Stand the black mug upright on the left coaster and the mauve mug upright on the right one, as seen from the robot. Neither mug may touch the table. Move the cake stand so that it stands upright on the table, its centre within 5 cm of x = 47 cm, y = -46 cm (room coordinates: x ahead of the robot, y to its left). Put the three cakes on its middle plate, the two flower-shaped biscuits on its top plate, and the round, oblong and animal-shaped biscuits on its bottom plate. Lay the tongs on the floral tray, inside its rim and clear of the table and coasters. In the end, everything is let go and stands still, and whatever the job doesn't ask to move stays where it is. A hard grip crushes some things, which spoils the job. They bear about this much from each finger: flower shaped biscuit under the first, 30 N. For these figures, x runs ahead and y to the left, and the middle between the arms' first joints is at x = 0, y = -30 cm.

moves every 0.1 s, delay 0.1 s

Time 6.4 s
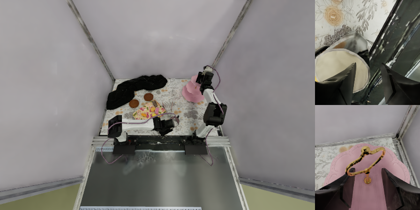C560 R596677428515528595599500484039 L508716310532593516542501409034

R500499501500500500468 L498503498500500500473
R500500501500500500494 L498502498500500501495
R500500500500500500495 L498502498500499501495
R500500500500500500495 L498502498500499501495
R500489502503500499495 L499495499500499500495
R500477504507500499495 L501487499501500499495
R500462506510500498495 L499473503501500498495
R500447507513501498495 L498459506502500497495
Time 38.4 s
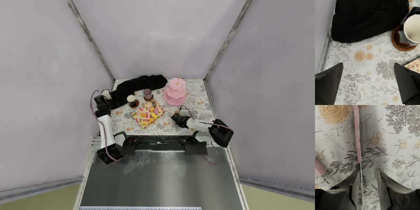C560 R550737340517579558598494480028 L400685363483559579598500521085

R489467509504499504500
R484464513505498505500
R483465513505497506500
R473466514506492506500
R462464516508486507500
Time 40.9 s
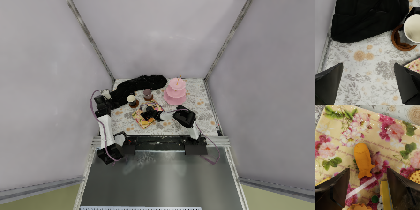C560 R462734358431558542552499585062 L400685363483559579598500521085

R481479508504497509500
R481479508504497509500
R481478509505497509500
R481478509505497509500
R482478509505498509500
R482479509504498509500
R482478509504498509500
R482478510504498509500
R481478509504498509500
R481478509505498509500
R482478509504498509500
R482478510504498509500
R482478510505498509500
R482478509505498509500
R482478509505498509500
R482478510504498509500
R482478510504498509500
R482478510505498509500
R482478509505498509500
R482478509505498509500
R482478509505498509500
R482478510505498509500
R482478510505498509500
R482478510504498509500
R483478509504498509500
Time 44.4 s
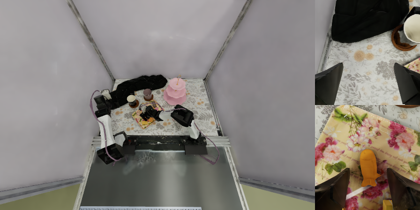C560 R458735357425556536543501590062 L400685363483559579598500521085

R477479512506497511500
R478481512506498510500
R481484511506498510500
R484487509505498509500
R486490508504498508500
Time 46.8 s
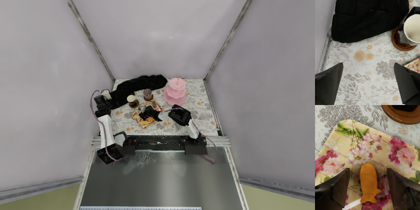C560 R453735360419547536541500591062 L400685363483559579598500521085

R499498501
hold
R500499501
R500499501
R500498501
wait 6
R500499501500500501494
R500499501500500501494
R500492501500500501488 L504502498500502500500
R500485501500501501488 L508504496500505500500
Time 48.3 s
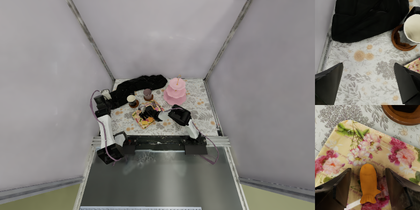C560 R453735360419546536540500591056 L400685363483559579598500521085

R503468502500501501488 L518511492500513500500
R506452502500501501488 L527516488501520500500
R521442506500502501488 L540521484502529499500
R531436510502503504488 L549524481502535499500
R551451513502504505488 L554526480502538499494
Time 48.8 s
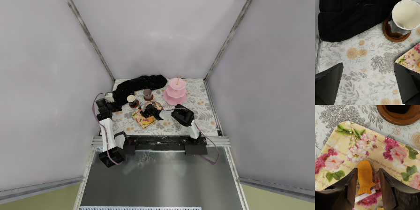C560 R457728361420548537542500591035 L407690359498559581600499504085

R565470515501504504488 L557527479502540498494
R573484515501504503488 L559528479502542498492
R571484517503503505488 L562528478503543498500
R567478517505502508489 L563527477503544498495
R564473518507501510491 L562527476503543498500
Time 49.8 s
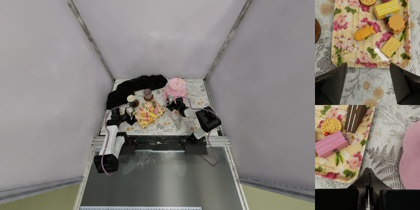C560 R518723376429546553561502580000 L446713342567556549561496421070

R564484513506497506500 L545521486506539496500
R564487511505496505500 L535519492507535495500
R564489510504496505500 L529518495508532495500
R563490510504496504500 L522515498508524494500
R562488514504496504500 L519513499508519494500
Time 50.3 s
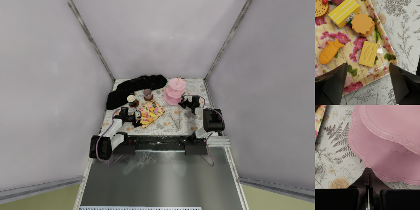C560 R550722384433541561568501573000 L459725337581556516524493403069

R551487518505495504500 L516506500508513494500
R541488519505495504500 L513504499506509495500
R518491516504495504500 L510500498504506495500
R501493515503495505500 L508497498503505496500
R490491513503495504500 L507497497501504496500
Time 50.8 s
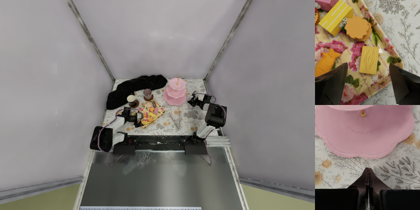C560 R572724390435540565571502571000 L462729338584554511514499401069

R489487514504495503500 L507497495500504496500
R489483514505496503500 L506497494499504496500
R490481513505496503500 L506497494499504496500
R492482511505497503500 L506498493499504497500
R492483510504497503500 L506498493499503497500
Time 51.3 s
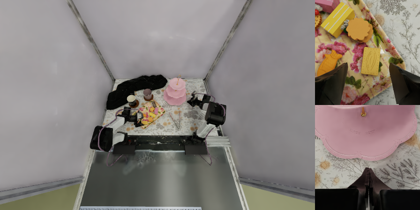C560 R571725391434539564570501571000 L462729339584553511513500401069

R492484509503497503500 L506497494499503497500
R491484508503496503500 L505497494499503497500
R491485507502496503500 L505497494499503497500
R491485508502496503500 L505497494499503497500
R491485507502496503500 L505497494499503497500
R491485507502496503500 L505497494499503497500
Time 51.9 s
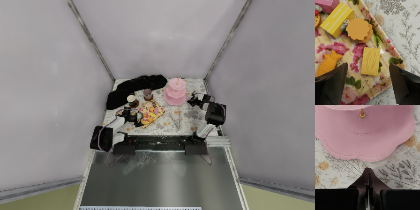C560 R571724392434538565570500571000 L462729339584553511513500401069

R491486506502496503500 L505497494498503497500
R491486506502496503500 L505497494499503497500
R491486506502496503500 L505498494499503497500
R491486506502496503500 L504498494499503497500
R491486506502496503500 L504498494499503498500
R492487506502497503500 L504498494499502498500
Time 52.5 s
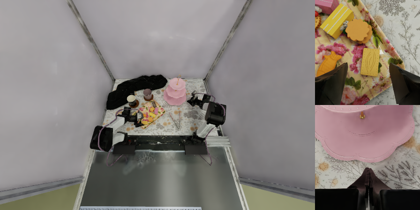C560 R571724392433538564570500572000 L463729338585552511512500401069

R494491503501498503500 L504499495498502498500
R496496500 L504499495498502498500
R498497500 L504499495498502498500
R499497500 L504498495498502498500
R499498500 L504498495498502498500
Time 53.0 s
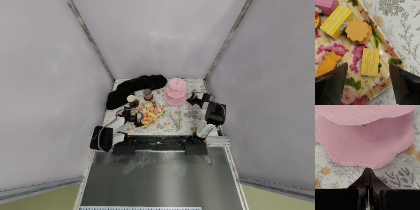C560 R569721393431535563568500574000 L463729338585552510512500401069

R499498500 L503499495
R499498500 L503499496
R499498500 L502499496
R499498500 L502499496
R502497498499503500508 L502502496498503498500
R504496497498505499508 L502505496498505498500
R511494491496512498522 L501511497498508498500
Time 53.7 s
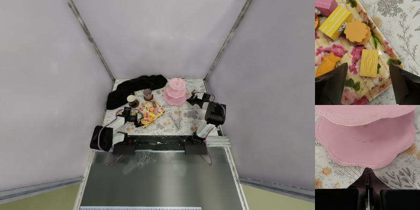C560 R569721393431535563568502573006 L463729337585552508510499400069

R518492486494518496516 L501514500499510498500
R524489477489526494531 L503514502501508497500
R529488472486532493520 L505511505503506497500
R531484466483537493531 L506505507504504496500
R530483461480540494518 L504507505503502499500
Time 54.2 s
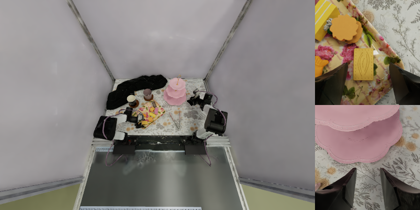C560 R574710388449541576583500556045 L464735336587550499500497400069

R528483458478541495528 L501506502
R525485455476541496516 L499506501
R526486457477539496522 L498506498499499502494
R528481461480536495511 L498505498498499502494
R527484466484529495511 L498505497498499502488
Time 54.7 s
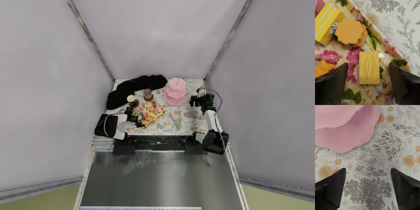C560 R578699376479554581597503523079 L465736338588548499499500400065

R525489469486523496500 L498505496497499503488
R520496475489516496500 L498505496497499503488
R516499482492511497500 L498505497497499503488
R513500488495508497500 L497505497497499503488
R512499493498506497500 L497505497497499503488
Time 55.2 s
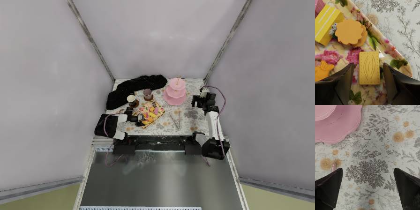C560 R582694368494564577600503505086 L465736338588548499499500400046

R512497497499506497500 L497505497498499503488
R512495499500505496500 L497505497498499503488
R512495500501505496500 L497499497498499503488
R512495500501505496500 L497493497497499503488
R512496500501505496500 L501480502498497502494
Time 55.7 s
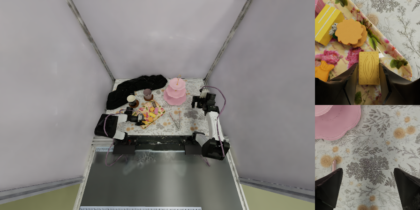C560 R582694367494566575600503504086 L465735338588548499499500400033

R512496500501505496500 L504467508498496502494
R512496500501505496500 L513455523499492501494
R512496500501505496500 L519450533497488501504
R512496500501505496500 L527458543495483501500
R510496500501504497500 L533465553494479500500
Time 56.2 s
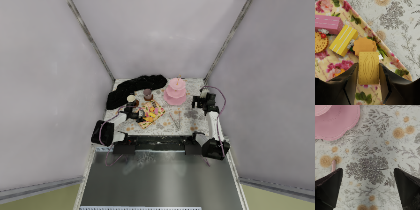C560 R582694367496566575600503503086 L470723343588547504503503400033

R507496501501503498500 L540476564496476499500
R505497501 L544484573498474498500
R503498501 L548491579501472498500
R503498501 L550492583504471497500
R502498501 L553491585506470496500
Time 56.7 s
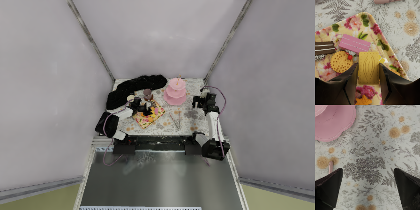C560 R584694367499566576600501501086 L487721363584551519526495403033

R502498501 L554490586508470495500
R502498501 L552489580508470494500
R502498501 L549489573508471494500
R502498501 L540487560508476494500
R502498501 L532486550507480494500
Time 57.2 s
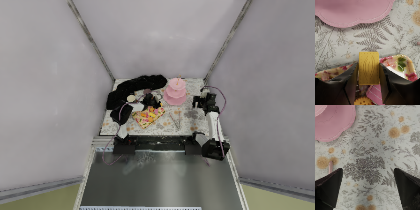C560 R584694367499565576600501501086 L506726386576550541549497413033

L521484538507485495500
L514483529506488495500
L509482521506492496500
L508482517506494496500
L507482516506495496500
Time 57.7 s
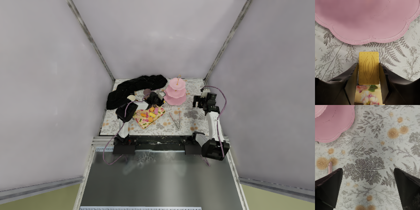C560 R584693367499565576600501500086 L510726392572549549557498418033

L507483515505495496500
L507483514505495496500
L507483514505496496500
L507484514505496496500
L508484514505496496500
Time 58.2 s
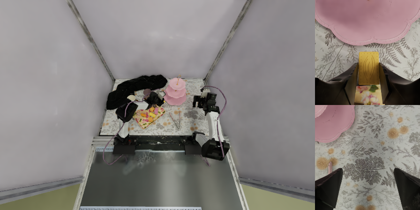C560 R584693367499565576600501500086 L510726392572549549558498418033

L507483514505496496500
L507483514505496496500
L507483514506496496500
L507483514506496496500
L507483514506496496500
L507483513505496496500
L507483513505496496500
L507485512505497497500
L505488510504497497500
L505489509504497498500
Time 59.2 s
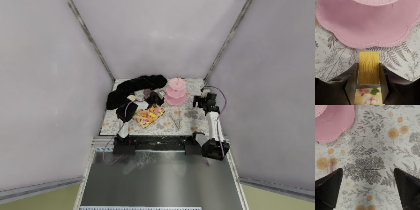C560 R584693367499565576600501500086 L510725393572548551559499419033

L505489509503498498500
L505489508503498498500
L504490508503498498500
L504491507503498498500
L503492507503498498500
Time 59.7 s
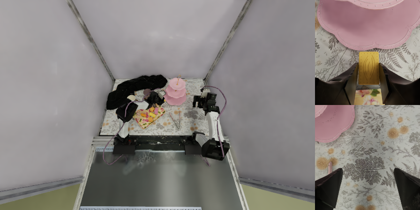C560 R584693367499565576600501500086 L511724394572547552559499419033

L503492507503498498500
L503492507503498498500
L507492509503497498500
L510493511503496498500
L519496514503495498500
L525499516503494498500
L529502518503493497500
L529503520503493497500
L524502520503493497500
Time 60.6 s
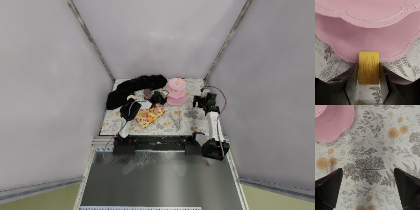C560 R584693367499565576600501500086 L518727397570546554561500421033

L521500521503493497500
L516497519503494497500
L514496517503495497500
L510496514502496498500
L508495511502497498500
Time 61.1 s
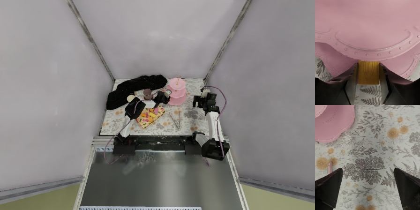C560 R584693367499565576600501500086 L525730402568545557564500423033

L505495508502498498500
L503496505
L502495505501498499517
L502494505501498499517
L502494505501498499515
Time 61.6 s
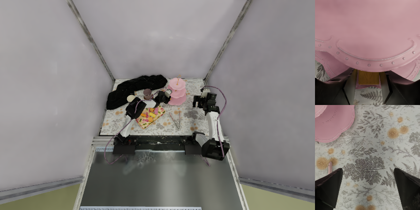C560 R584693367499565576600501500086 L526730403568544558565500424041

L502494504
L498492501
L495490498
L491487495
L488485492
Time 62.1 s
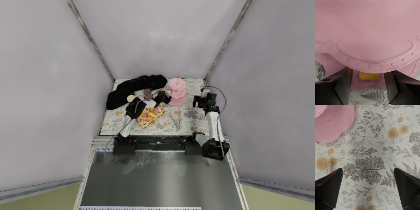C560 R584693367499565576600501500086 L526730403568544558565500424049

L485481490501497499500
L484475490502497498500
L475473483502496498505
L468470477502495498505
L457466466502493498509
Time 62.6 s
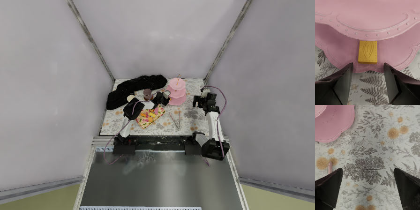C560 R584693367499565576600501500086 L520730397567547557565500424052

L453460461502491498506
L450461455502489498512
L450464451502488499508
L449474446500486500514
L445483443497485502509
